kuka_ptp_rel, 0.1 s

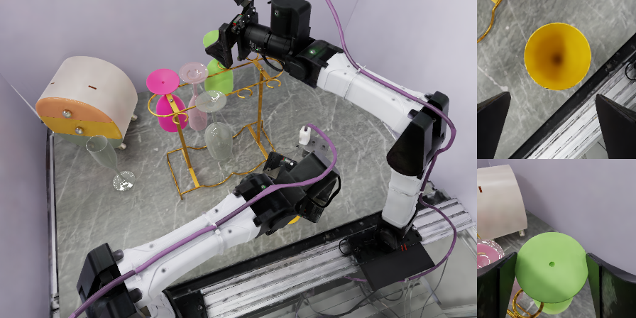R joints 28 109 107 -3 -12 -5, 506 -3 377, 77 63 -8, 64 -77 7, 75. L joints -75 88 79 -42 -20 -21, 142 -58 213, 48 -50 -72, -72 -69 0, 91. Camera -85 147 833, 49 -16 -86, -32 -95 0

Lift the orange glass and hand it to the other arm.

R: PTP_REL {A1 0.11, A2 -0.33, A3 -0.31, A4 0.01, A5 -0.10, A6 -0.01}
R: GRIP(34.5)
L: PTP_REL {A1 0.05, A2 0.17, A3 -0.28, A4 0.46, A5 0.07, A6 0.07}
L: GRIP(91.6)
